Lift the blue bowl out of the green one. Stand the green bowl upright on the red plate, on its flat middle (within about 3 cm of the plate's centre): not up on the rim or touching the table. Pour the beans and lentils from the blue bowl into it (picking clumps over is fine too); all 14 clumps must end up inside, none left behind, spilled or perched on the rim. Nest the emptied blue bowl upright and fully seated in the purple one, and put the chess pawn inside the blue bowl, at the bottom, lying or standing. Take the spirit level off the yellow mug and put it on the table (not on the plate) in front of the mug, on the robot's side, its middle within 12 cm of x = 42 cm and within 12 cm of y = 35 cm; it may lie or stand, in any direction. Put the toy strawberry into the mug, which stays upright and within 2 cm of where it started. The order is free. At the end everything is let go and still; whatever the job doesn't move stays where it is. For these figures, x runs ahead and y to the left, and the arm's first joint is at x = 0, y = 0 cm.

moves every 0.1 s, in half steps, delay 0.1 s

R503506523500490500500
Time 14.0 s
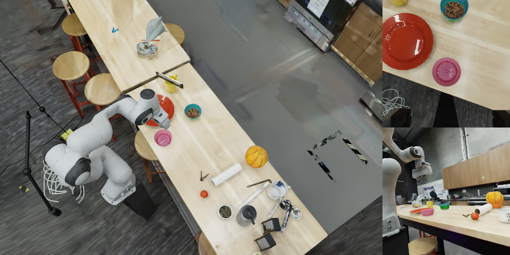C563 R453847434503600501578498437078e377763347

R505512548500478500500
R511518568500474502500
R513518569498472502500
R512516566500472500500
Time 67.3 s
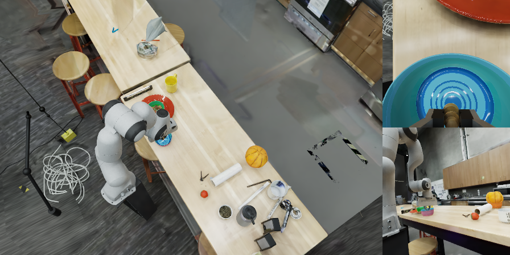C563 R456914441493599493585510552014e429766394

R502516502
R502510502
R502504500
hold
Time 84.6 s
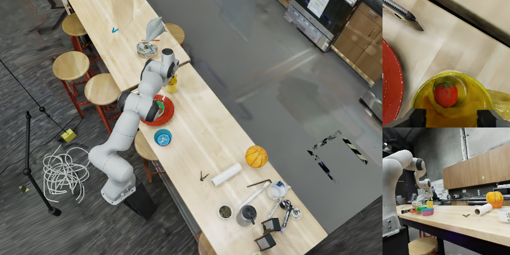C563 R467896545500600500546499589049e434804436

R498422498
R497416497
R498430498
R500442498
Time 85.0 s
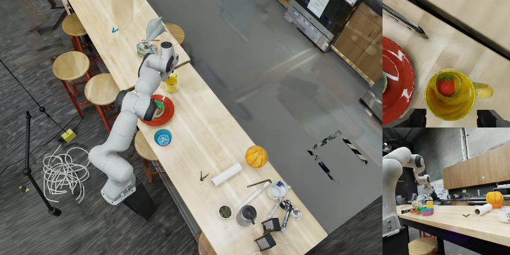C563 R467878545501600500546499589049e432799433

R500474498
R498494500
R498506500
hold
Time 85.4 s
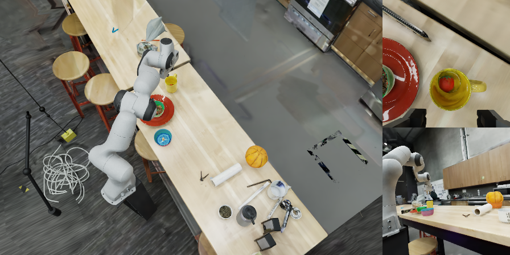C563 R467876545500600500546500589049e432797433

hold
hold
hold
hold
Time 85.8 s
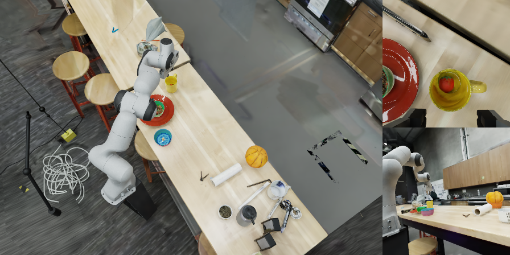C563 R467876545500600500546500589049e432797433

hold
hold
hold
hold
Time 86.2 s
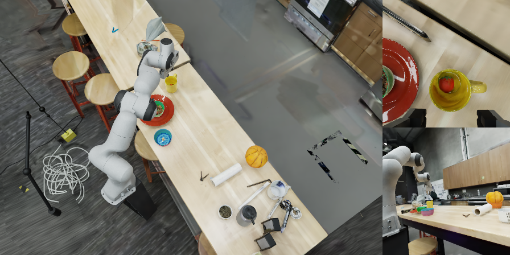C563 R467876545500600500546500589049e432797433

hold
hold
hold
hold
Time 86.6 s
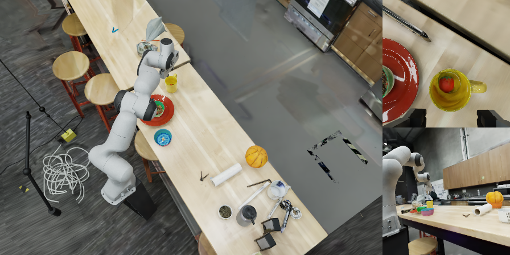C563 R467876545500600500546500589049e432797433

done
